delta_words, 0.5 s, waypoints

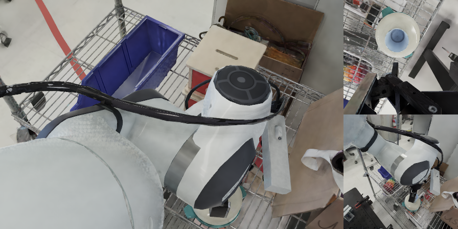R 85 703 269, 0 100 0, -7 0 -100, 77. Camera 907, 0 85 53, 100 0 0

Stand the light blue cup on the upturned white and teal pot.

R right 2 up 1 away 2 tipaway 0 close 1
